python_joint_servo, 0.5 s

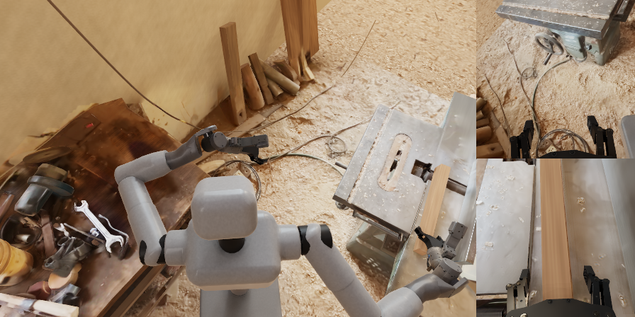R joints -66 32 70 -77 49 25 35, 68 -788 44, 64 -42 -64, -56 -83 -1, 71. L joints -82 28 74 -106 -54 49 -25, 394 -135 228, 19 -75 -63, -95 1 -30, 72. Camera -184 -20 1183, 50 -1 -87, -5 -100 -2
right.servo_j([-1.151, 0.555, 1.230, -1.341, 0.862, 0.436, 0.615])
right.gripper.move(0.071)
left.servo_j([-1.435, 0.487, 1.288, -1.854, -0.934, 0.854, -0.442])
left.gripper.move(0.072)

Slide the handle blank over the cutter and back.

right.servo_j([-1.147, 0.560, 1.222, -1.330, 0.858, 0.426, 0.622])
right.gripper.move(0.032)
